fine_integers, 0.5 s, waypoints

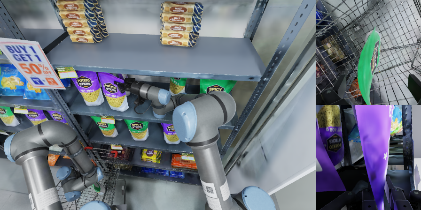R 625 254 235, 52 86 -1, -85 51 10, 19. L 325 605 -435, 15 -2 -99, -75 65 -13, 88. Camera -115 59 801, 69 -3 -73, -8 -100 -3
62480,25364,23512,-7403,14708,8730,1913,32512,60485,-43454,-12655,27329,-1260,8760

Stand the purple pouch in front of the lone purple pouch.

62496,25341,23529,-7412,14655,8712,6626,35229,59805,-47745,-12841,27887,317,8727
